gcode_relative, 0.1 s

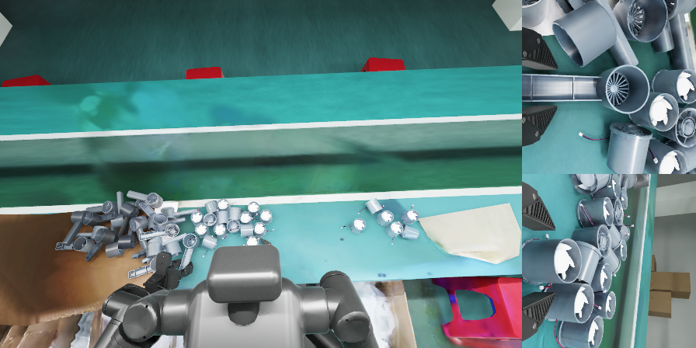R 245 -1 25, 82 47 -33, 50 -87 0, 75. L 175 303 20, 45 -12 -88, -25 -97 0, 45. Camera 21 -50 1202, 44 0 -90, -3 -100 -2

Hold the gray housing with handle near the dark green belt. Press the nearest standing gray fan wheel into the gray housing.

T1 G91 G1 X1.5 Y0.8 Z-0.6 A0.0 B0.0 C0.0 S70.3
T2 G91 G1 X0.2 Y-0.2 Z-0.5 A0.0 B0.0 C0.0 S39.9
